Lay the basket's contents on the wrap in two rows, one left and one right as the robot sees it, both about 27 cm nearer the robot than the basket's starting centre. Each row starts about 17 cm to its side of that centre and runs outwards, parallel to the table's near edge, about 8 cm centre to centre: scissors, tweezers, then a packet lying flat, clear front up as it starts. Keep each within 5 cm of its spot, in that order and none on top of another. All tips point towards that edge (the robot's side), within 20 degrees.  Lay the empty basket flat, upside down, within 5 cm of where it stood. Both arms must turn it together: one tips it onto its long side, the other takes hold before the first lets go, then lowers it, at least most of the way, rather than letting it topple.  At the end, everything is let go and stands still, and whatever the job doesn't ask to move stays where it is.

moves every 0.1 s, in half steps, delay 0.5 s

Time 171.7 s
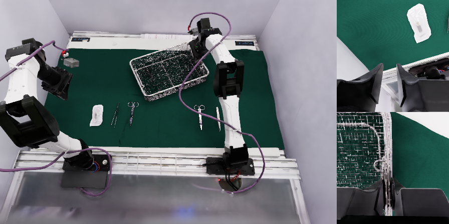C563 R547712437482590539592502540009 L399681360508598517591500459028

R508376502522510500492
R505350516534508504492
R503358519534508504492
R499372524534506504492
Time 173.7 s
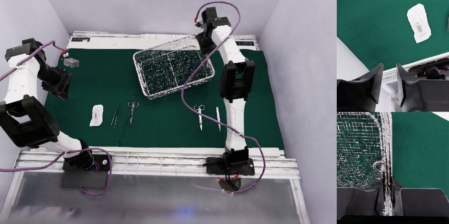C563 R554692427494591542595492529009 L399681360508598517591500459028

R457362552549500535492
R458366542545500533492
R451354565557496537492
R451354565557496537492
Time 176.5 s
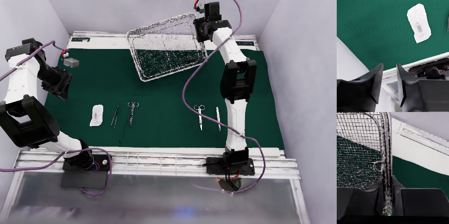C563 R546680449477564573594494534009 L399681360508598517591500459028

R459432588561494539492 L545478607531518470507
R463418586567496540492 L548476607531520470507
R465402585570496543492 L548476607531520470505
R471398576571498540492 L551474608533522469508
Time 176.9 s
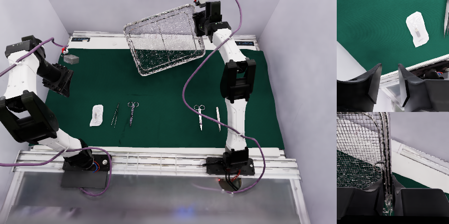C563 R543676458471549582593494537009 L400680366513597520591496458036

R476402566571500540492 L554472606533524469507
R484402556568502535492 L553472599532524472505
R490404547569504536492 L555468600534524471507
R494406542571504535492 L560468600534526468507
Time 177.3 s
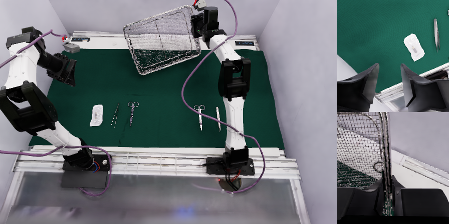C563 R539682466464538585592496540009 L404678379526592529587491453045

R498408534568506535492 L557468592531524470505
R502416532568506535492 L558466593533526469507
R504424528571506535492 L563462593534528468507
R505426523567508533492 L558464582534526471506
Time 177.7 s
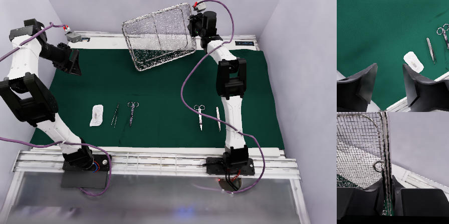C563 R535682472458520589590498543009 L409676393539585536582486445053

R508434516561508527492 L562462581534528468507
R507438507555508522492 L567460581535530465507
R510438505547510517492 L557462570531526470505
R511454502542510513492 L565460570534528468507
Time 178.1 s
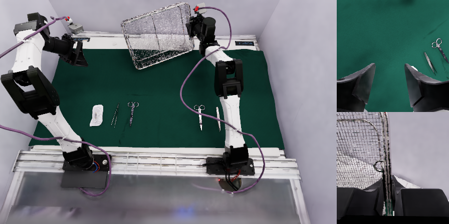C563 R533682477456501590590500544009 L415674405552575541575483437062

R513470501536510512492 L570458567535532465507
R512482500535510510492 L577454574538534463513
R513492501532510508492 L579460570538534466509
R514500500526510507492 L574468555533530469506
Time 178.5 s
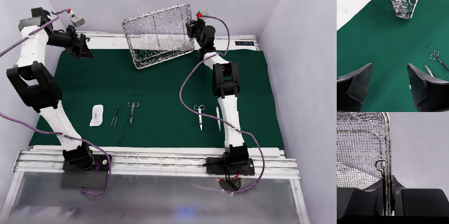C563 R534683479457484589590502544009 L421671415564563544567482428071

R514508500520512506492 L568472539527524475500
R514512500518512505492 L559472533521518481500
R513518501516512502492 L551474527516514485500
R513520501514512503492 L545482521513512487500
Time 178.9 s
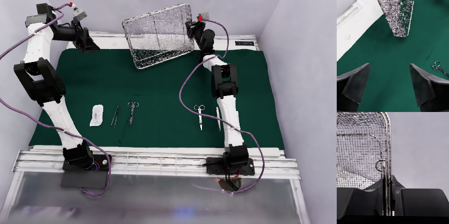C563 R533682479458474587590502544009 L428668425576548543556483419082

R513524501513512501492 L538488518510510489500
R512526504510512501492 L534490516510508489500
R512528504510512501492 L535492513508508490500
R512532504507512500492 L536498512506508491500
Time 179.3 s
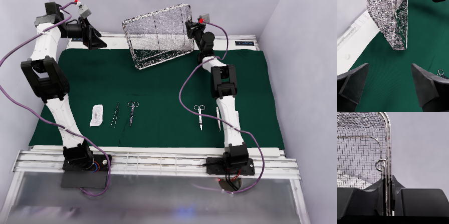C563 R534682479458469585589502545009 L436666431584538540548486413085

R512534504507512500492 L534500509503508491500
R512534504507512500492 L529500505502508492500
R512534504507512500492 L523502502502508492500
R511534502507512500492 L519504500500508493500
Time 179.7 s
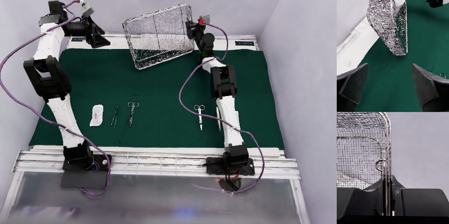C563 R534682479458467585589502545009 L439665433585535540546488412085

R512534504506512498492 L517504501500508493500
R511534502506512498492 L517504501500508493500
R511534502504510500492 L516502499501506494500
R509534503499508498492 L512494500504504495500
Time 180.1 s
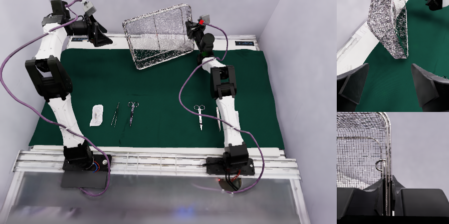C563 R534682479459466584589502545009 L441665434585533540545489411085

R506536506495508496492 L507488500
R504536507491506497492 L502492499
R503536508489504498492 L498494497
R502536506489502498492 L498496497
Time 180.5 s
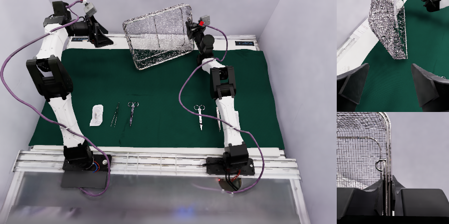C563 R534681479460462583590501544009 L442666434587532538544487411085

R502534506489500498492 L498494497
R502534506489500498492 L498492497
R502534506489500498492 L498490497
R502532506489500498492 L498490497
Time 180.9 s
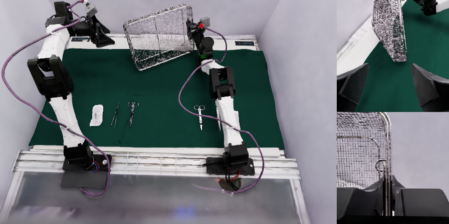C563 R535681479462459583591499541009 L444666435588530537542488410085

R502532506489500498492 L497488499
R500532504490500499492 L497486499
R500528504492500498492 L497488499
R500528504492500498492 L498492501
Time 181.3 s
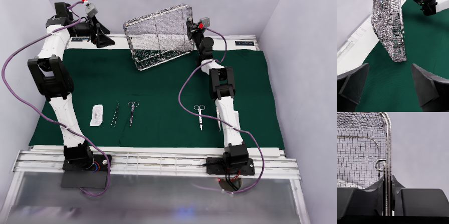C563 R535681479462459583591499541009 L444667435588530537542487410085

R500528504492500498492 L498496501
R500528504492500498492
R500528504492500498492
R500526504492500498492
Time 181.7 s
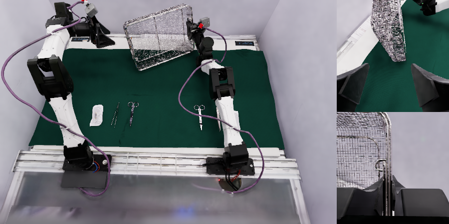C563 R535681479462459583591499541009 L444666434588530537542487410085

R500526504492500498492
R502526503492500498492
R500528504492500498492
R502526503492500498492
R499526503492500498492
R502526503492500498492
R507528488492496498492
R514528474492494498492
R517530463492492498492
R511530462489488498492
R509528466489486498492
R504528476489486498492
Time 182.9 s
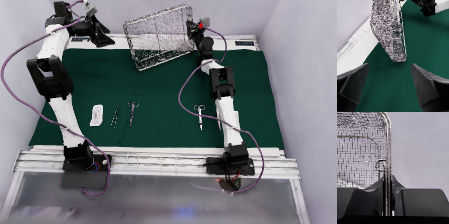C563 R535681479462459583591499541009 L444665434588529537542488410085

R503526479489484498492
R502524482489484498492
R503526479488484496492
R504524476488484496492
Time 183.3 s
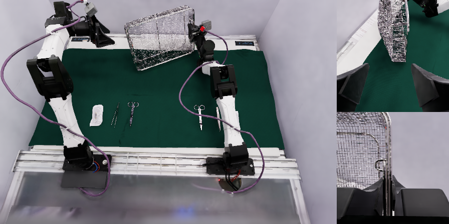C563 R537681474464458583592499539009 L444665434588529537542488410085

R504522476488484496492
R501520480489486498492
R499518487487488499492
R498518489489488498492
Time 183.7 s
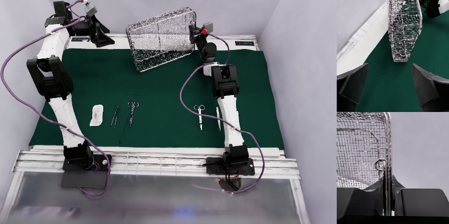C563 R538682472463457582591499541009 L444665434588530537542488410085

R496518491488488500492
R496518491488488500492
R496518491490488499492
R496518491490488499492
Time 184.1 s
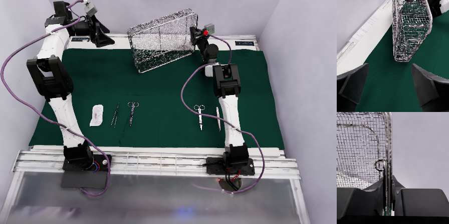C563 R539683470461458582591498542009 L444665434588530537542488410085

R496518491490488499492
R496518491490488499492
R496518491490488499492
R496518491490488499492
R496518491490488499492
R496518491490488499492
R496518491490488499492
R496518491488488500492 L516504495502500503500
R496518491488488500492 L534504490503498505500
R496518491488488500492 L552506481507498507500
R496518491490488499492 L568500473512498507500
R496518491488488500492 L572486472518498505500
R496518491490488499492 L565480475522496505500
R496518491488488500492 L553484487521494503500
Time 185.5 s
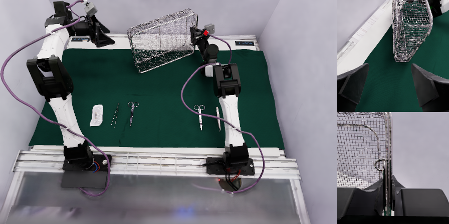C563 R539683469461458582591498542009 L444666434588530538543488410085

R496518491488488500492 L549492495518494502500
R496518491490488499492 L544498512516494502500
R496518491490488499492 L541506519510496501500
R496518491488488500492 L540506524508496502500
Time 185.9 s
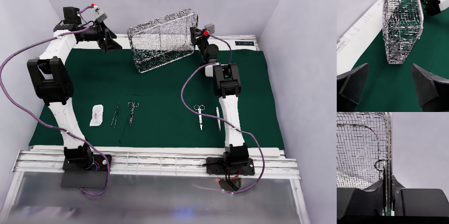C563 R539683469461458582591498542009 L453668429587533537543489410085

R496518491488488500492 L540512524506498501500
R496518491488488500492 L539518523
R496518491488488500492 L537522524
R496518491490488499492 L532524524
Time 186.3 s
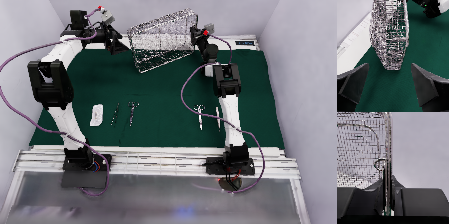C563 R539683469461458582591498542009 L461668427586532541544494411085

R496518491488488500492 L523518521
R496518491488488500492 L520514520
R496518491490488499492 L522512519
R496518491488488500492 L525512520
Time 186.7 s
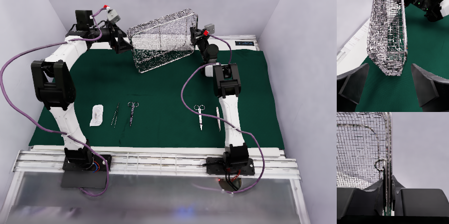C563 R539683469461458582591498542009 L466667429585531542545496411085

R496518491488488500492 L528516518
R496518491488488500492 L525516517
R496518491488488500492 L518514517
R496518491490488499492 L513512516
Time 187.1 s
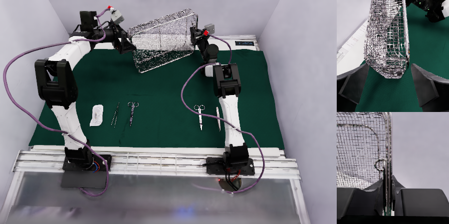C563 R539683469461458582591498542009 L468669430585532542545496411085

R496518491488488500492 L509510513
R496518491488488500492 L510510512
R496518491488488500492 L509510511
R496518491488488500492 L509510511
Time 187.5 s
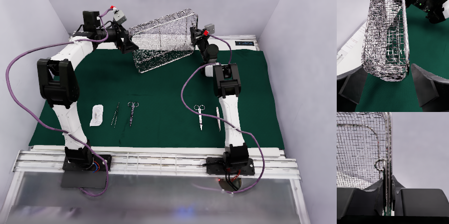C563 R539683469461458582591498542009 L471670431585532542545496411085

R496518491488488500492 L508510509
R496518491490488499492 L507508507
R496518491490488499492 L505502504
R496518491488488500492
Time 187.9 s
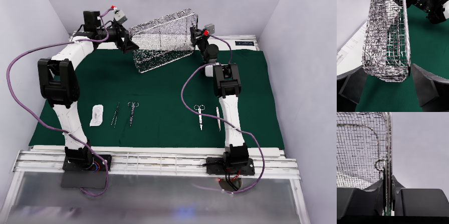C563 R539683469461458582591498542009 L471670432585532542545496411085

R496518491488488500492
R497518492488488500492
R497518492488488500492
R496518491488488500492 L499498498500500500473
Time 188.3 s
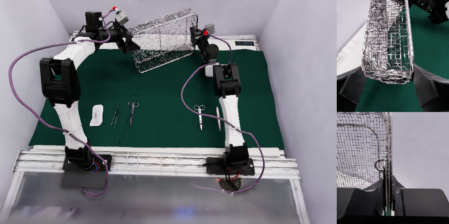C563 R539683469461458582591498542009 L472671433585531542545497411085

R496518491488488500492 L499498498500500500473
R496518491488488500492 L499498498500500500480
R496518493490488499492 L499500498500500500489
R496518493488488500492 L499500498502500499489
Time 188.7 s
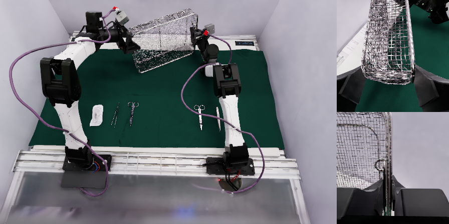C563 R539683469461458582591498542009 L472671433585531542545498411085

R497518492488488500492 L499500498502500499489
R496518493488488500492
R496518493488488500492
R497518492488488500492
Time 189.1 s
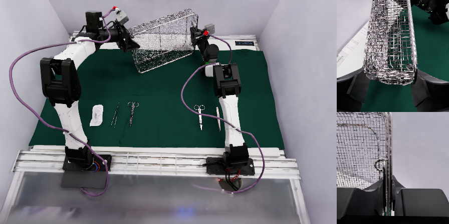C563 R539683469461458582590498543009 L472671433585531543546497411070

R497518492488488500492
R495518492488488500492
R496518493490488499492
R496518493488488500492
R496518493488488500492
R496518493488490500492
R496518493488490500492
R496518493488490500492
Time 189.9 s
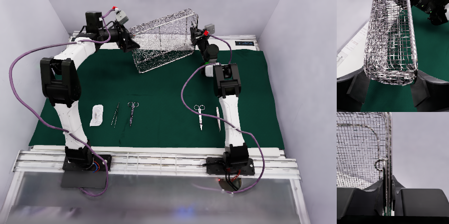C563 R539683469460458582590498543009 L472671433585530542546496411070

R496518493490490499492
R496518493490490499492
R496518493490490499540
R496518493490490499540
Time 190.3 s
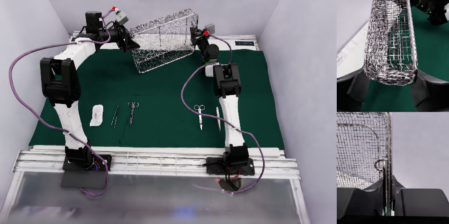C563 R539683469460458582590498543009 L472671433586530542546496411070

R496512493491490501540
R497444492513494506515
R494396494527496509511
R494390494530498506506
R497390495530500506500
R500394496530502506500
R501402497527502504500
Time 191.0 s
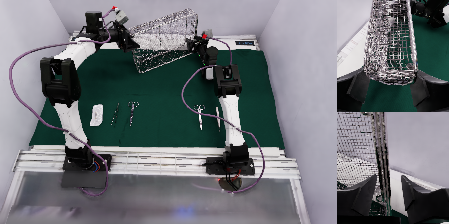C563 R540699469456476587589503546052 L472671433586530542546496411070

R510420479520502501500
R523450461506502498500
R535482439491502494500
R540508426482500490500
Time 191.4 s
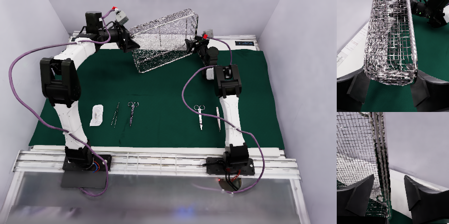C563 R539697469455474586588504547060 L472671433586530543546496411070

R536526446483500492500
R538530444482500490500
R535538439479500490500
R530552435475500490500
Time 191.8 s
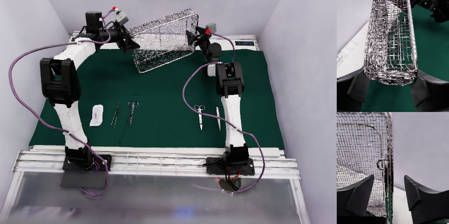C563 R540681465456463582588500548060 L472671433585530543545497411070

R538536437475502487500
R552528440475504487500
R557538441470506486500
R573546465465512487500 L504494495506502506490
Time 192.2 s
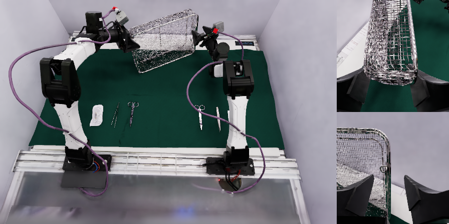C563 R546675456456467583588500547060 L472671433585530542545497411070

R581558488460518486500 L511488491514502510490
R576572503456518488500 L514484489517504515490
R581586504450520489500 L517478486523504516490
R588584503450522489500 L520472487526504519490
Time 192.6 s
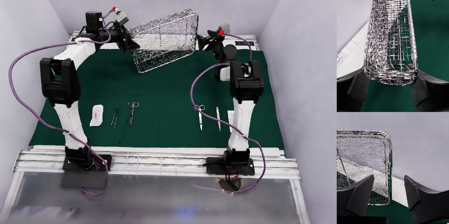C563 R552671446455472585588499547060 L472671433585530542545497411070

R580576503453522490500 L518470488527504516490
R587558498457524489500 L521466489529506515490
R591548493457526489500 L522462490530506514490
R583548489460524490500 L522460493529506512490
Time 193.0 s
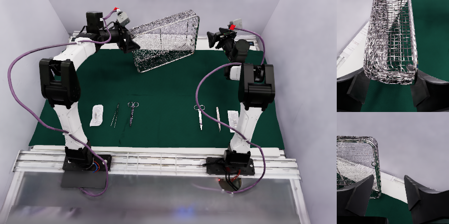C563 R564665443461480590592498540060 L473671431584532543545502411069

R590548480459524491500 L525454491532506513490
R590552473457524492500 L528448489535508513490
R570558476461520495500 L528446491532506508490
R547560484468514495500 L530440488534508509490
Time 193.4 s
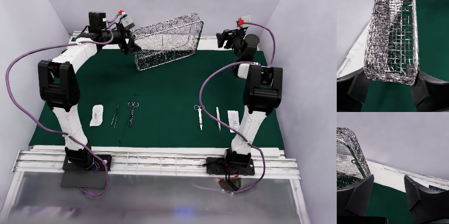C563 R575667443469495595595500531060 L475670429582537544542515410069

R521564491475508497500 L532440484537508509490
R508566497477504498500 L532442477543512511490
R504562500482502498500 L535442473544514509490
R504556500484502498500 L537442469548516507490
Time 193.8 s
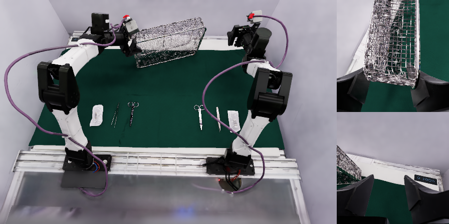C563 R588664441479506598598500521060 L476670427579540546537528411068

R506552501486502497500 L538444466548518505490
R503548501487502499500 L537450464547520503490
R503544501487502499500 L535452465546520501490
R501538502491500501500 L535456465546522501490
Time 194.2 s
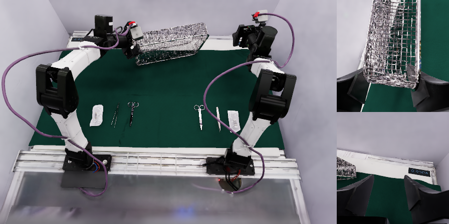C563 R592665439483512598599500517060 L478670424577543548530542414068

R499532503493500500500 L535462465546522501490
R497520502 L534468464545522499490
R498506501 L531474463542522499490
R497496499 L528480465541522497490
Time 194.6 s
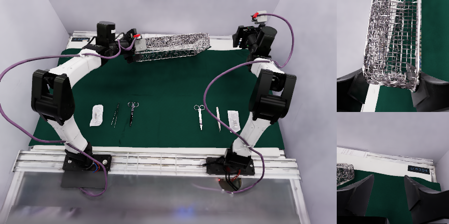C563 R593667438484515598599499516060 L480670419575542551519560422068

R497494499 L525486465541522497490
R496494500 L523492466541522497490
R496496500 L522496464540524496490
R497494499 L519502466538524497490
